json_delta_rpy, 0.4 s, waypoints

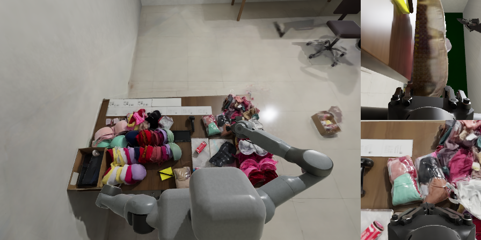R 534 -320 223, 42 0 -91, 0 -100 0, 0. L 110 50 49, 34 -94 -1, 0 -1 100, 53. Camera 40 55 1326, 47 -1 -88, -4 -100 -1

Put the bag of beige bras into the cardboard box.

{"right": {"position": {"x": 0.2, "y": 0.2, "z": 0.0}}, "left": {"position": {"x": 1.3, "y": 4.1, "z": 84.0}, "rotation": {"roll": -0.6, "pitch": -0.1, "yaw": 0.0}, "grip": 0.40}}
